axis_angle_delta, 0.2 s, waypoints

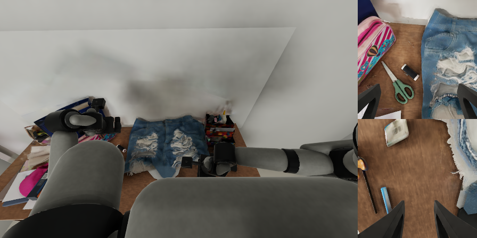R 285 -41 80, 10 16 -98, 98 -17 7, 34. L 433 375 236, 58 8 -81, 13 -99 -1, 89. Base. Camera 62 60 674, 69 0 -72, 0 -100 -1

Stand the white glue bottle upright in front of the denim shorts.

right position: 2.6 -0.3 0.7; rotation: 0.28 -0.25 -0.93 5.6; gripper: 4.1
left position: 0.0 0.0 0.0; rotation: 0.94 -0.35 0.03 0.1
base: 0.0 0.0 0.0
